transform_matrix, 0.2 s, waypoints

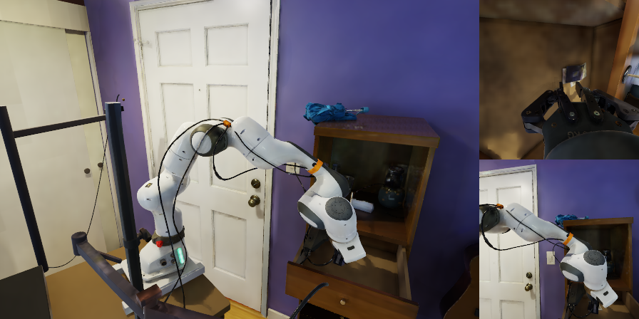R 420 -550 -448, 55 16 -82, 79 20 57, 35. Camera -383 -922 184, 61 73 -31, 77 -64 0
matrix: -0.252 0.795 0.552 0.420 0.968 0.197 0.158 -0.550 0.017 0.574 -0.819 -0.448; gripper: 0.035

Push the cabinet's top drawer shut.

matrix: -0.254 0.801 0.543 0.409 0.967 0.206 0.149 -0.556 0.007 0.563 -0.827 -0.453
